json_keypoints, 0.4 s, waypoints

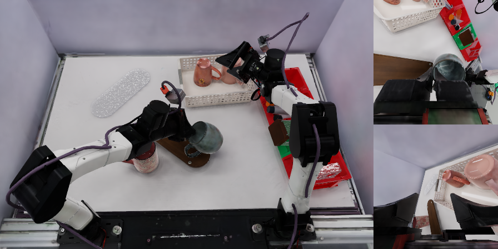R 531 -147 190, 74 65 -20, 24 -52 -82, 91. L 287 -19 146, 54 -69 -48, -47 -72 50, 7. Camera -173 2 946, 52 -1 -86, -1 -100 0
{"right": {"points": [443.0, -224.7, 213.3, 518.1, -118.1, 235.5, 544.8, -176.2, 144.2]}, "left": {"points": [221.9, 63.6, 204.1, 280.8, -28.8, 153.2, 293.6, -9.1, 139.5]}}

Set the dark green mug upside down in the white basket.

{"right": {"points": [407.1, -247.5, 225.7, 478.5, -146.3, 272.1, 500.2, -174.6, 166.4]}, "left": {"points": [276.1, 45.7, 232.0, 339.3, -54.5, 210.6, 347.4, -44.2, 195.5]}}
